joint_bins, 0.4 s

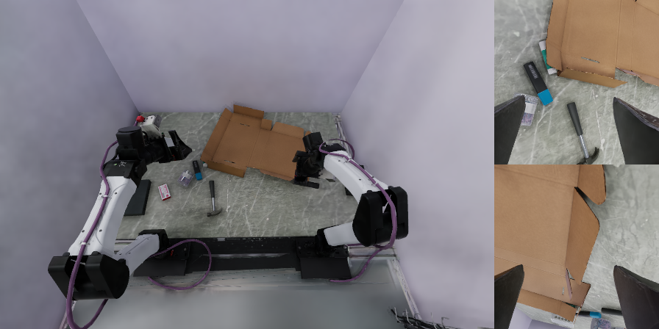R joints 11 82 57 -50 3 111, 294 -223 104, 25 0 -97, -95 18 -25, 90. L joints 1 60 53 -26 22 -14, 313 238 235, 78 -37 -50, -17 -90 41, 90. Camera -124 5 855, 52 -3 -86, -2 -100 2

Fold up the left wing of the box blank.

127 144 102 170 129 126 255 128 128 128 128 128 128 255
